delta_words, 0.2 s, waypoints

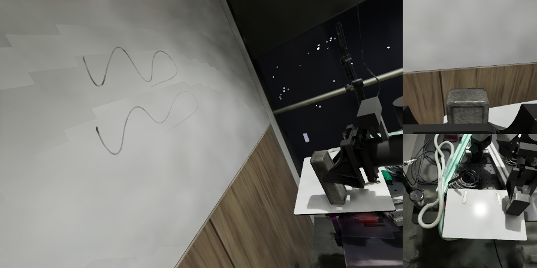R 197 293 440, -71 3 71, 71 0 71, 44. Camera 413, -8 16 98, 90 44 0

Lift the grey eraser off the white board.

R left 1 down 3 tipaway 0 open 22
